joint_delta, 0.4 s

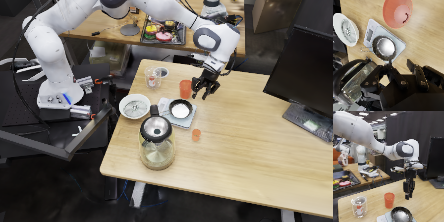R joints 28 64 -55 -75 32 101 60, 636 -152 120, -35 -21 -91, 93 3 -37, 51. Camera 382 -863 974, 8 60 -79, 99 -13 1

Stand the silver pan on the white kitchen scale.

R512442495461505497493511
